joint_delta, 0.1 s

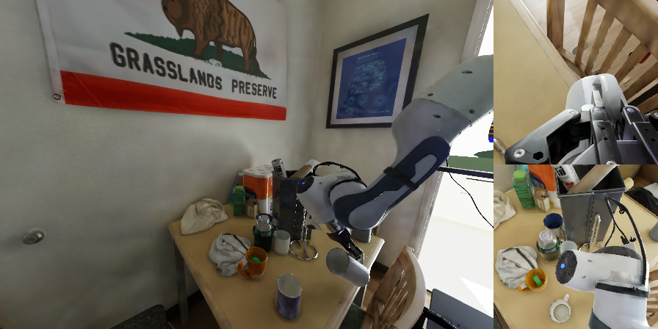R joints -25 12 36 -135 -37 110 -22, 389 -40 146, -34 -53 -77, -84 55 -1, 13. Camera 255 565 571, 77 -60 -21, -61 -79 2

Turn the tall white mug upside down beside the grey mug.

R555562498534398403513487
